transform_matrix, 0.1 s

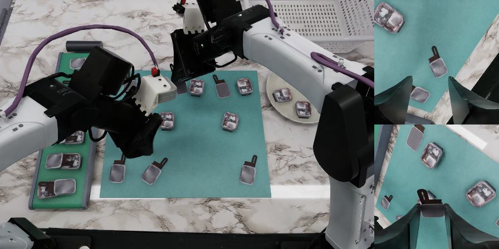R 393 23 106, 19 62 -76, 53 -72 -45, 34. L 226 92 109, 14 -57 -81, -79 -56 26, 52. Camera 7 3 704, 40 0 -92, 2 -100 1
right matrix: 0.827 0.527 0.193 0.393 0.313 -0.719 0.621 0.023 0.466 -0.453 -0.760 0.106; gripper: 0.034
left matrix: 0.599 -0.788 0.139 0.226 -0.605 -0.560 -0.566 0.092 0.524 0.255 -0.812 0.109; gripper: 0.052

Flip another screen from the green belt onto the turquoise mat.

right matrix: 0.932 0.298 0.205 0.409 0.176 -0.868 0.464 0.024 0.316 -0.396 -0.862 0.092; gripper: 0.024
left matrix: 0.732 -0.666 0.141 0.214 -0.580 -0.719 -0.383 0.093 0.357 0.199 -0.913 0.091
